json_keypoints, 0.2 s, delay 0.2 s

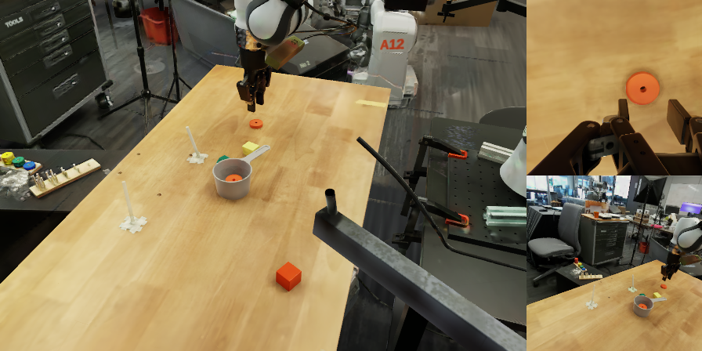R 656 -144 66, 0 -2 -100, 17 98 -2, 41. Camera 280 808 639, 27 -73 -62, -94 -35 0
{"arm": {"points": [655.5, -141.6, 186.3, 650.6, -173.9, 66.9, 661.1, -114.1, 65.8]}}

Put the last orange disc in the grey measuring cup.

{"arm": {"points": [655.5, -142.2, 186.1, 649.6, -171.8, 66.0, 659.8, -111.4, 66.3]}}
